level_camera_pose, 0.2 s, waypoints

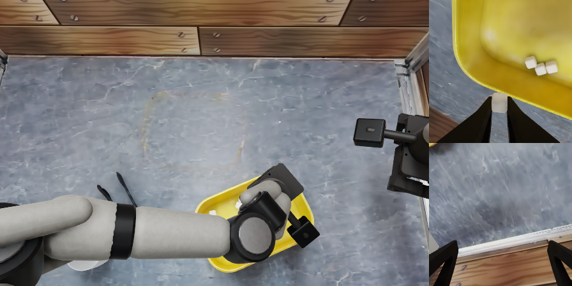R 315 570 157, 0 100 -1, 31 1 95, 89. L 91 659 134, 6 95 31, -77 25 -59, 15. Camera 777, -3 94 33, 100 3 0
R579642289500600499531501595089 L523665283506595531423525441015

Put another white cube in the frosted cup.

L512667285503595530421520443010
